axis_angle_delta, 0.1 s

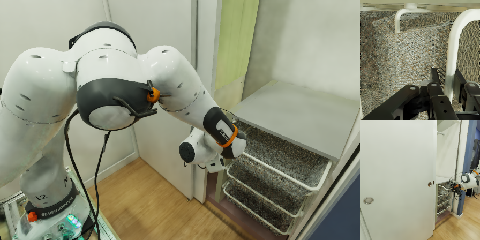R 651 -227 -84, 87 1 -50, 50 0 87, 21. Camera 29 -536 511, 58 59 -56, 70 -71 -2

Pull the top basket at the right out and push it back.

position: 6.2 0.0 0.0; rotation: 0.26 -0.18 -0.95 0.8; gripper: 0.0
